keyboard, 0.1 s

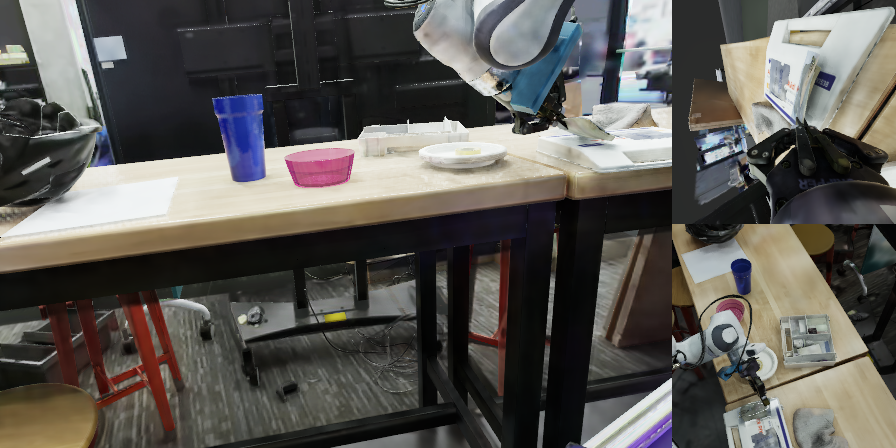R 396 116 817, 77 58 28, -54 82 -19, 3. Camera 173, -3 32 95, 100 8 0

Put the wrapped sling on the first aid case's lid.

> x3
